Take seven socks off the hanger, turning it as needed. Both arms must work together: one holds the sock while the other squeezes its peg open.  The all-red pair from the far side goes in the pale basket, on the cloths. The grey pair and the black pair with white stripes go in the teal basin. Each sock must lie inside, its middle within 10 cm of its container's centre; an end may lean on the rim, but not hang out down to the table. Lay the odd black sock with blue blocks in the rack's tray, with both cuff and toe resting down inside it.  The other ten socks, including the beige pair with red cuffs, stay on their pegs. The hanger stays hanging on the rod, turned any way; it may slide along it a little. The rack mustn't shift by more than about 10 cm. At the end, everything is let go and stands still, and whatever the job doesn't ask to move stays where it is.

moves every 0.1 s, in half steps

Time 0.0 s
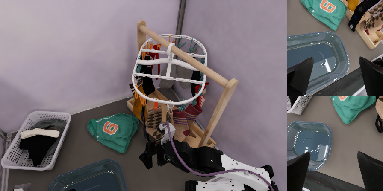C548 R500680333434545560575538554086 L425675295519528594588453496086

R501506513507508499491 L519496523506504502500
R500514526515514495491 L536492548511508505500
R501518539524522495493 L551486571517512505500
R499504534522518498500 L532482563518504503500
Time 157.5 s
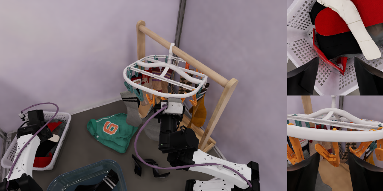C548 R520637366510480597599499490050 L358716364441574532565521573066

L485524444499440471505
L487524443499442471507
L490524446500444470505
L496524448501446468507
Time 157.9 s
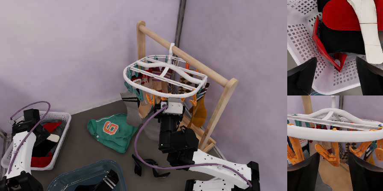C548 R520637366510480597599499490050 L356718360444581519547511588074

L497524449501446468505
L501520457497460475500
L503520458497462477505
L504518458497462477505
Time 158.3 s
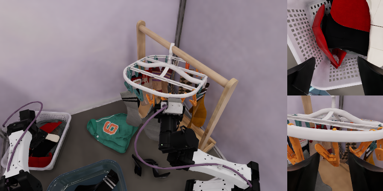C548 R520637366510480597599499490050 L356720357451586511530505595080

L501516461498464478500
L497516460499462476500
L496516457497460475500
L498514462498464478500
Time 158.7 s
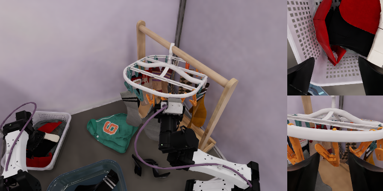C548 R520637366510480597599499490050 L356721354458591506515500599082

L501512468496474483500
L502510468494484489500
L502508475492490492500
L499506476493492495500
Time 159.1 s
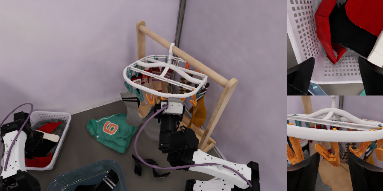C548 R520637366510480597599499490050 L357722353462592504508499600082

L497506477493494495500
L497506477493496495500
L496506479493496495500
L497504481494496498500
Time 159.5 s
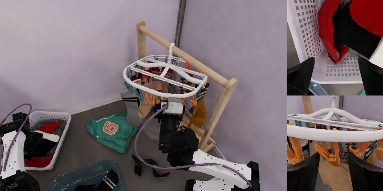C548 R520637366510480597599499490050 L356722351463593502506500600082

L500504489
L502502494
L503502497
hold
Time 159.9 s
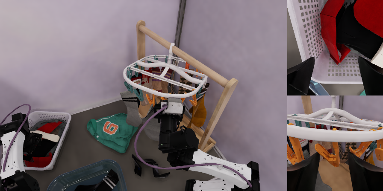C548 R520637366510480597599499490050 L356722350464593501505501600082

hold
hold
hold
hold
hold
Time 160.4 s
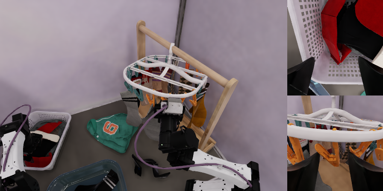C548 R520637366510480597599499490050 L356723350464593500505502600082

L496510498494502515482
L494522498488502528482
L491530496485504541464
L491516507489506552476
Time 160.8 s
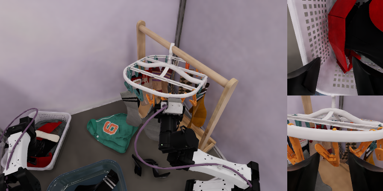C548 R520637366510480597599499490050 L357732346458590490506514599050

L479506515496506550475
L462496519505504545490
L452492517509500534494
L448492515512500524500
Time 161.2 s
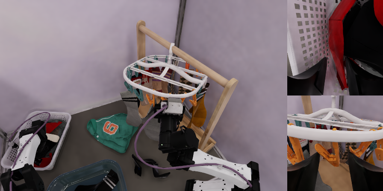C548 R520637366510480597599499490050 L356738346445582487507520598034

L448490515514500519500
L449496513511500515500
L457490510510500513467
L464482513510502513467
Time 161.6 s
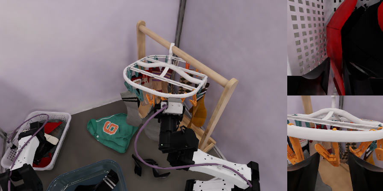C548 R520637366510480597599499490050 L352741347443581488506518598013

L475480513508502512480
L481478514507502509500
L484478513507502509500
L484478513507502509500
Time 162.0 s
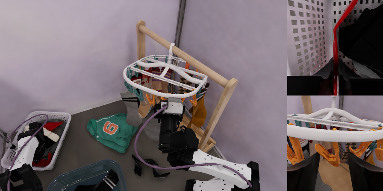C548 R520637366510480597599499490050 L351741347442581489506518598004

L486456514520500508497
L491436511532500507497
L495416511542500503497
L497402518550500499497
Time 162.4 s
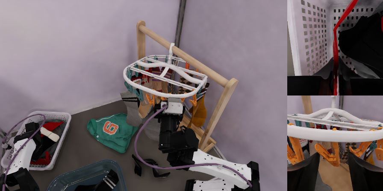C548 R520637366510480597599499490050 L349733347438579498505507600004

L502406527554502496497
L508420527551504493497
L512454524536504491497
L512478524524504490497
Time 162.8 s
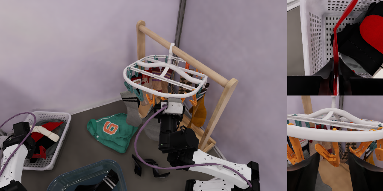C548 R520637366510480597599499490050 L348721348437576514504486599004

L510496522515504491497
L513506516508504490497
L512506514506504492497
L511506511506502492497
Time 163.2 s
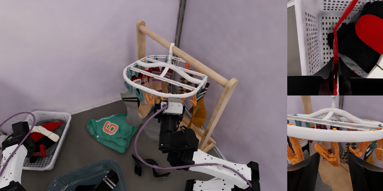C548 R520637366510480597599499490050 L349721349438577517505483598004

L507504509505502493497
L506504507
L503502503
hold
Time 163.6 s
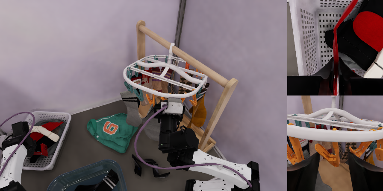C548 R520637366510480597599499490050 L350721351441578519506481598004

hold
hold
hold
L499498513515500500497
L502494527530500500497
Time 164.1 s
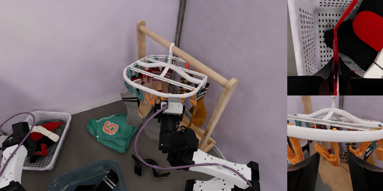C548 R520637366510480597599499490050 L350723351441578520505479598004

L503488540544500499497
L502468557556500500497
L499454569565500501497
L500450574567500500497
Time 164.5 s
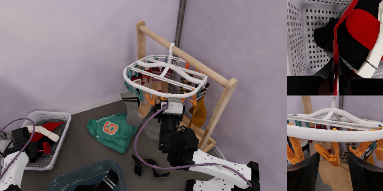C548 R520637366510480597599499490050 L351724355442574534504460592004

L500460574567500500497
L499468575567500500497
L500476572562502502497
L501478565556502502497
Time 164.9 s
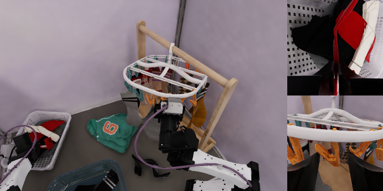C548 R520637366510480597599499490050 L351726362443565551501439579004

L499474560549502503497
L500472548538502503497
L500480541532502502497
L501490535525504502497
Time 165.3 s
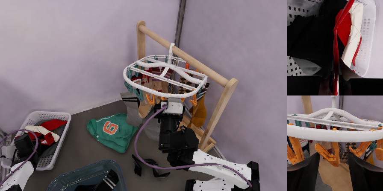C548 R520637366510480597599499490050 L351724366442555560501427568004

L504500532523504501497
L504508532522504500497
L502514531522502500497
L503516529517502501497
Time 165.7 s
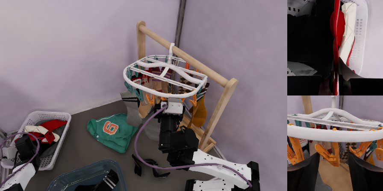C548 R520637366510480597599499490050 L351724369442549565501421561004

L503514523511502500497
L503508519508504501497
L502508516504504500497
L503510514
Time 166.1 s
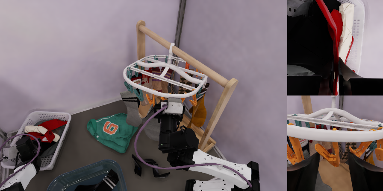C548 R520637366510480597599499490050 L351724370442546567501418558004

L505514513
L504512510
L501506507
L500502504
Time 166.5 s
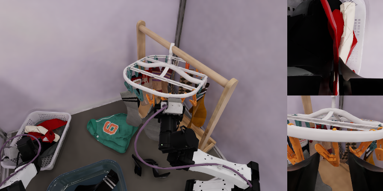C548 R520637366510480597599499490050 L351725371442546568502418557004

L501502503
hold
hold
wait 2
L502498501500500500521
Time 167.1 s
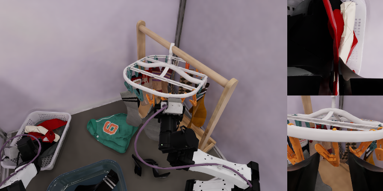C548 R520637366510480597599499490050 L351725371443546568502418557005

L500500500500500500521
L500498500500500500518
hold
L500494500
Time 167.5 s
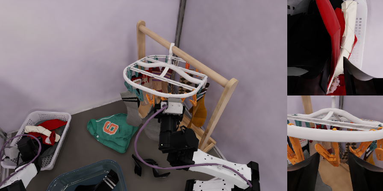C548 R520637366510480597599499490050 L351726371443547568502418558024

L500494500
L500494500
L517484481
L532472459
L545450445506506507500
